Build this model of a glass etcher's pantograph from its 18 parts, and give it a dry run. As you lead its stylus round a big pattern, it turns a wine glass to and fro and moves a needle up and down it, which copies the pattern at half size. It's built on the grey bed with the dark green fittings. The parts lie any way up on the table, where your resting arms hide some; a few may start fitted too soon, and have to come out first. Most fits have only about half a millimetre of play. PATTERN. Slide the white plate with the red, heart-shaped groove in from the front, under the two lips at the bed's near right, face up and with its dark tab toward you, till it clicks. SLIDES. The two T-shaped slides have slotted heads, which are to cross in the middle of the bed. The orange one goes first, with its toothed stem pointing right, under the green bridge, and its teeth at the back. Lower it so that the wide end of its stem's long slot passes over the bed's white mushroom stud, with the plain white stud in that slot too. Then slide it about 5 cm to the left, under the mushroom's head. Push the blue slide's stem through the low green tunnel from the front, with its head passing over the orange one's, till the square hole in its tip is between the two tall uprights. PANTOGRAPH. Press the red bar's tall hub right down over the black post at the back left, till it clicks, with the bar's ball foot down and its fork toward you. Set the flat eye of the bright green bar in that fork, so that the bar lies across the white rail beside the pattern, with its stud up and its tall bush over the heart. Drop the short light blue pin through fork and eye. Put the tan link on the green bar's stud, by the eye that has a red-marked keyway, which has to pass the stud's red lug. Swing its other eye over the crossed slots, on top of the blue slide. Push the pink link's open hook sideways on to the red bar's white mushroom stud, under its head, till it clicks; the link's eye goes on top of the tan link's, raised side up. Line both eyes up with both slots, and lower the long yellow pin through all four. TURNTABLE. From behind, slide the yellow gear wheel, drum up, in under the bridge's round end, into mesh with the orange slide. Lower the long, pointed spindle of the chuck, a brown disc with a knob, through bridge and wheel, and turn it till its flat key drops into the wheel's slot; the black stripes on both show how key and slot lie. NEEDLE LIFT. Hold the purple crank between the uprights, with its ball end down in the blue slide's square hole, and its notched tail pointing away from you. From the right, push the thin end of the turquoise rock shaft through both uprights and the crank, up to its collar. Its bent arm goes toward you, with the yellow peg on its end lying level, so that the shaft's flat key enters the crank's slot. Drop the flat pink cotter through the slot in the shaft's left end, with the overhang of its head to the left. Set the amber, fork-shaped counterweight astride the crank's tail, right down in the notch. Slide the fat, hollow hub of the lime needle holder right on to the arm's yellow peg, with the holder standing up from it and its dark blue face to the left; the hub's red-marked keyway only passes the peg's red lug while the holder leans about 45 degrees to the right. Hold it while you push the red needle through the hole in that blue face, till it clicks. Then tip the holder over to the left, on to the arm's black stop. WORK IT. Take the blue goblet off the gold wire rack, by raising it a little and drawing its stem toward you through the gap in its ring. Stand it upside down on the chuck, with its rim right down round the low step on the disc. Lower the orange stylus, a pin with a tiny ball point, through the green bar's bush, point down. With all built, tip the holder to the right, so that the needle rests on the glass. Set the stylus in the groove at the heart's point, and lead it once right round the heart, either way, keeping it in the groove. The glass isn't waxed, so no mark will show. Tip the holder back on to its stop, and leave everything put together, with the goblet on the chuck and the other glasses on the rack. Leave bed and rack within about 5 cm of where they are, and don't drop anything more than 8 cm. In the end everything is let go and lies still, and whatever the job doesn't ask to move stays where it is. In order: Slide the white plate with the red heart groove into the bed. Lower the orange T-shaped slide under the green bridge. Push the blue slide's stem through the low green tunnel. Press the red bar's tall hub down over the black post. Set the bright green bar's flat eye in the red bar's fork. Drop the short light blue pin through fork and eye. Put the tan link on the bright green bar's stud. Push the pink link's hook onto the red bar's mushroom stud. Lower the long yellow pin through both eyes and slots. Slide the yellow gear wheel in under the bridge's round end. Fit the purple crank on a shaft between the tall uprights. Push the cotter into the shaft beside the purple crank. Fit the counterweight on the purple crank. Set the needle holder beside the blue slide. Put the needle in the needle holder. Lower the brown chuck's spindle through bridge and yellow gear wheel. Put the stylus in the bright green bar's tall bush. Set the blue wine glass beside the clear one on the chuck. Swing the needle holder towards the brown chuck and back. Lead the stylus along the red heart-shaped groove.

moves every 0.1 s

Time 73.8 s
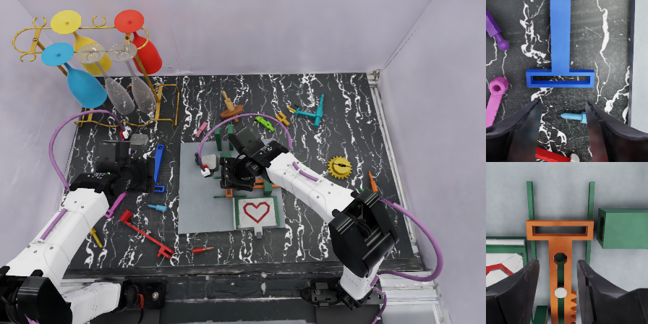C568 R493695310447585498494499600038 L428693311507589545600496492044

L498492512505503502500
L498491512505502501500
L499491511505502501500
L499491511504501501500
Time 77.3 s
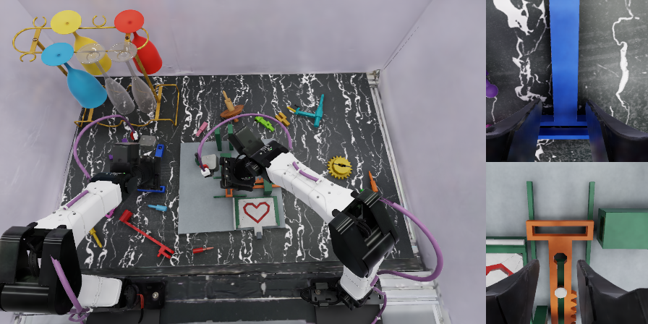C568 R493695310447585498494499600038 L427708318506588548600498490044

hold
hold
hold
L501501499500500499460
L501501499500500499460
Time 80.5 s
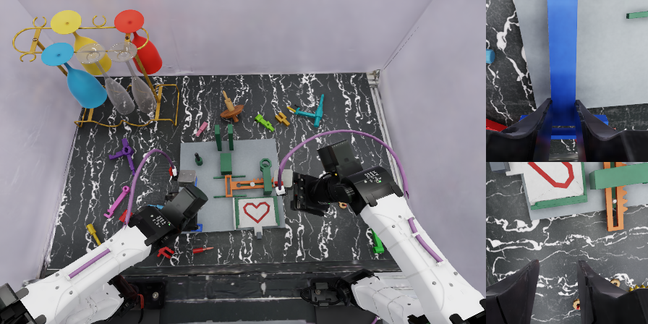C568 R536673290448585506509498600038 L463695285504590544600498495022

R510494488 L531481497505494500490
R506494490 L531482500505492500490
R502495492 L531484502506491500490
R501496493 L539485502506491501490
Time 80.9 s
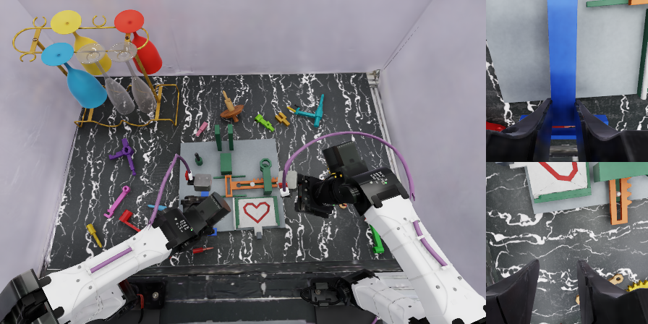C568 R538672289449586506509499600038 L474695282503590543600498497022

R501496494 L546489505506493500490
R500496494 L542490512506491499490
R500496495 L532490516506491500490
R500497497 L523492520506492500490
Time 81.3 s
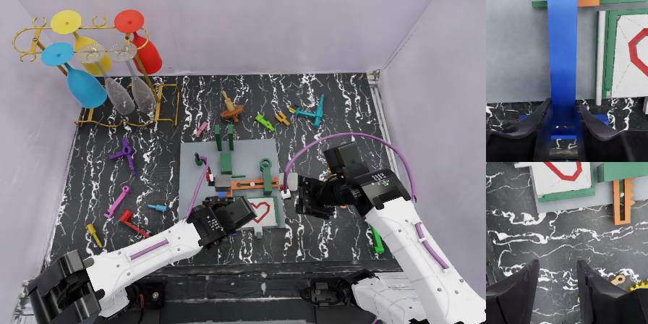C568 R538672288448585505508499600038 L486697283501590543600498501022

R500498499 L516492521506494500490
L511490518506495500490
L508493517507496500490
L507493516507497499490
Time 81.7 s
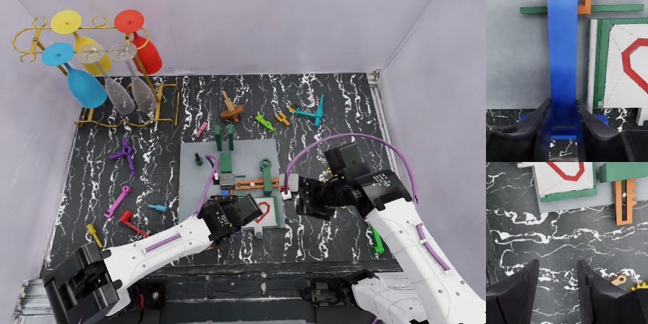C568 R539672287448585504508500600038 L488699284499590543600500503022

L507492516507497499490
L506494515507497499490
L504497514506498499490
L503499513505498499490
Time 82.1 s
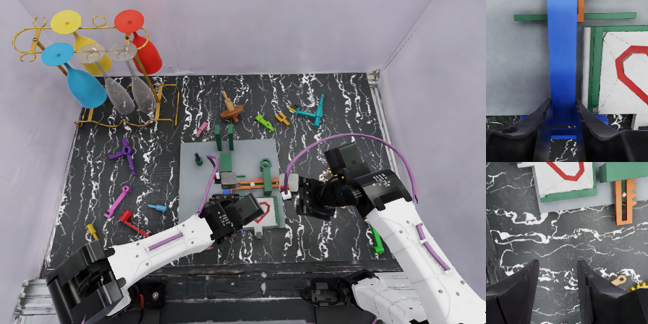C568 R539672287448585504508500600038 L490700286500590545600498503022

L502499512505498500490
L500501510504498501490
L498503508504498502490
L497503507503498502490
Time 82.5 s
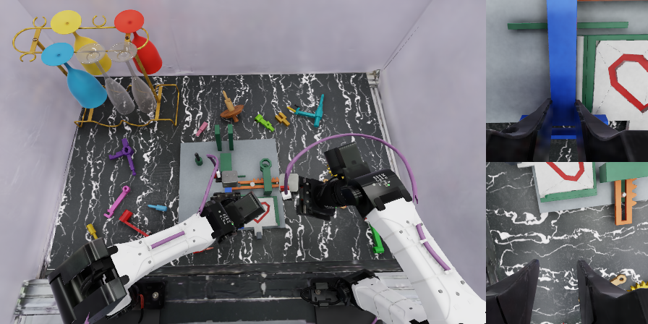C568 R539672287448585504508500600038 L491701287502589546600496504022

L496502506503498502490
L495501504502499502490
L495501504502499503490
L495500503501499503490
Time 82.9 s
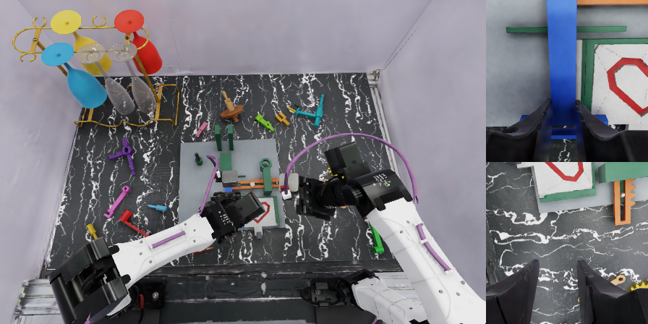C568 R538671287448585505508499600038 L491701288502588547600496504022

L495500503501499503490
L495500503501499503490
L495500502
L496499502
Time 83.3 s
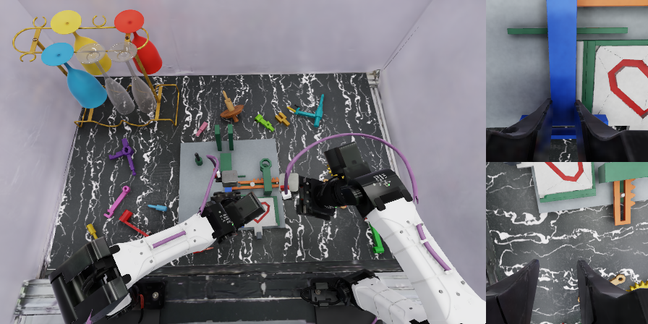C568 R538671287448585505508499600038 L491701288501588548600496504022

L496499502
L496499501
L497499501
L497499502
L498499502
L498499502
hold
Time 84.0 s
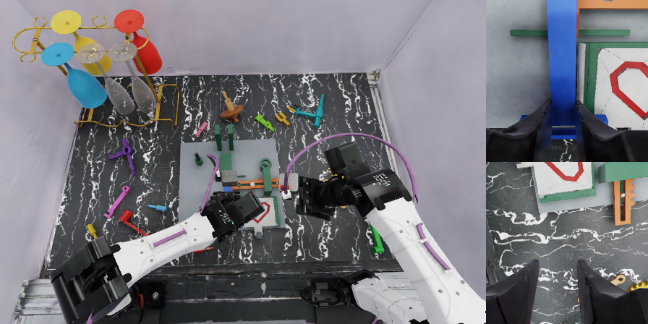C568 R538671287448585505508499600038 L490701289500588548600497505022

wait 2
L499499501
L498498501
L499499503
L499499505
L499499507
L500499508
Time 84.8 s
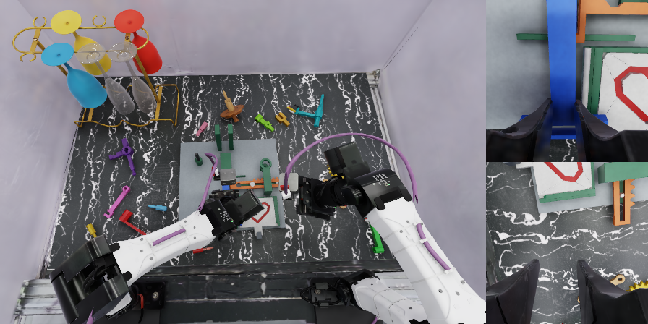C568 R538671287448585505508499600038 L489701290498588548600498506022

L502499509
L502499509
L503499510
L503500511
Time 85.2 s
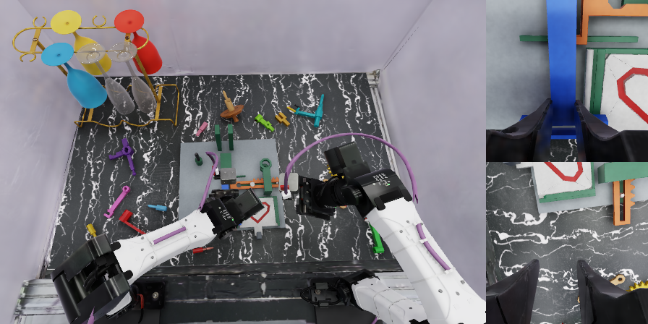C568 R538671287448585505508499600038 L489701290497588547600500506022

L503500511
L503500511501502497490
L503500511501502497490
L503500511501502498490
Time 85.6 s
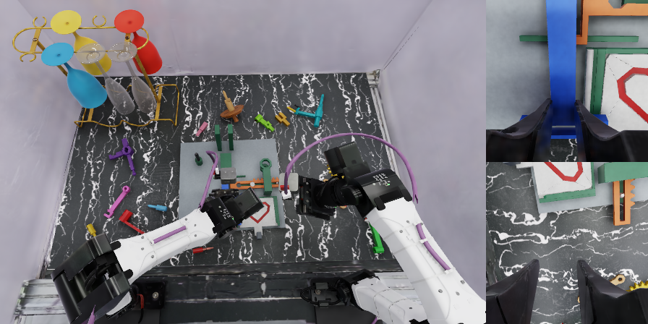C568 R538671287448585505508499600038 L489701290498589546600500505022

L503499511502501498490
L503499511502501498490
L504499511502501498490
L504499511502501498490
L504499511502501498490
L504500511502501497490
L504499511502501497490
L504499511502501497490
L504500511502501497490
L504499509502501497490
L504499508502501497490
L504499506502501497490
L504499503503501498490
L505499501503501498490
L505498499503501498490
L505498497503501498490
L505498495503500498490
L504498493503500498490
L504498491503500498490
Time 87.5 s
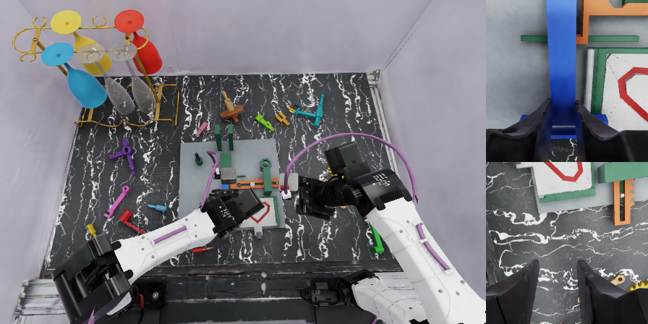C568 R538671287448585505508499600038 L489701290497588547600501505022

L504498489502500497490
L504498487501500497490
L504499488500500496490
L504499488499501496490
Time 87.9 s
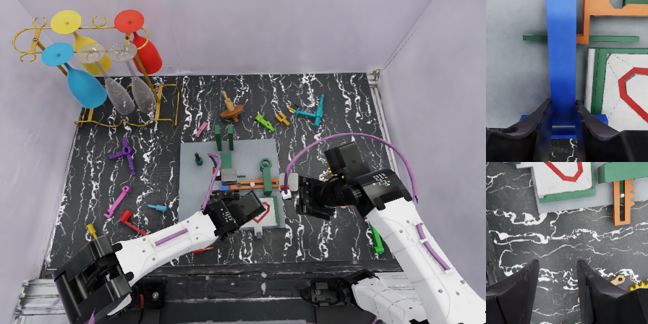C568 R538671287448585505508499600038 L488701290495587549600502506022

L504499489499501496490
L505499491499501496490
L504500492499502496490
L504500493499502496490
L504500494499502496490
L505500495499501496490
L505500496499502496490
L505500497499502496490
L505500497499502496490
L506500498499502496490
L506500498499502496490
L506500498499502496490
L506500498499502496490
L506500498499502496490
L505500498499502496490
L505500498499502496490
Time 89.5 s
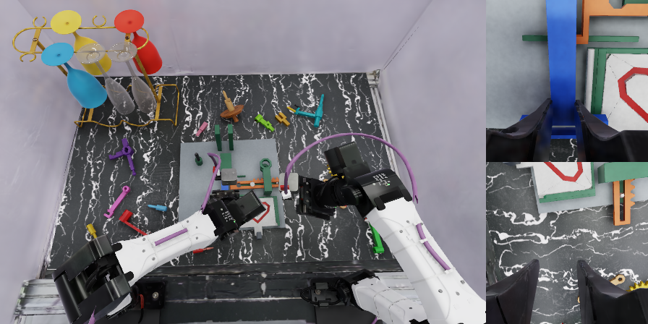C568 R538671287448585505508499600038 L489701290496587549600502505022

L505500498499501496490
L505500498499501497490
L505500498
L504499498
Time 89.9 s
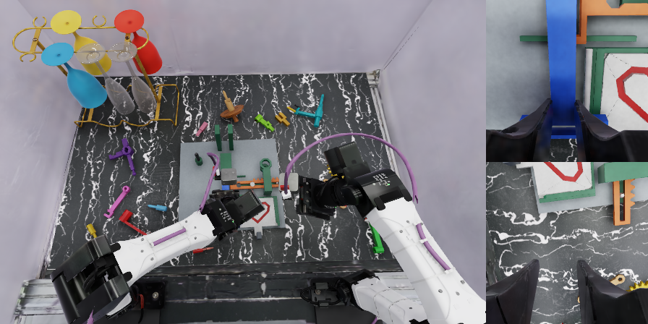C568 R538671287448585505508499600038 L489701290498587549600500505022

L503499498
L502499498
L502499498
hold
